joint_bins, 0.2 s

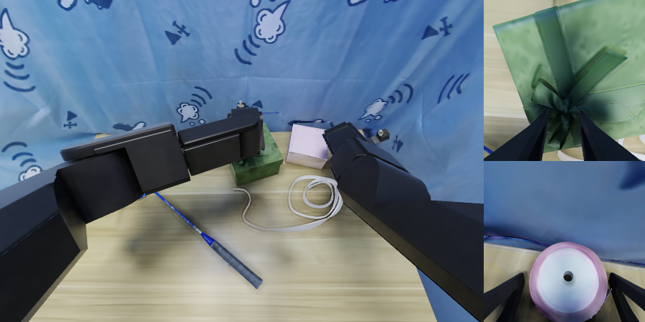R joints -44 0 -25 -18 -36 -56 -21, 613 -395 16, 12 -76 -63, -99 -16 0, 92. L joints 49 -8 -79 75 64 69 -64, 576 22 114, 18 2 -98, 7 -100 -1, 35. Torso joints 17. Base. Camera 218 23 636, 53 1 -85, 0 -100 -1

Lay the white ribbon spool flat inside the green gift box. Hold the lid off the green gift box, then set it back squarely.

128 129 128 128 128 128 128 217 128 128 128 128 128 127 128 71 128 128 128 128
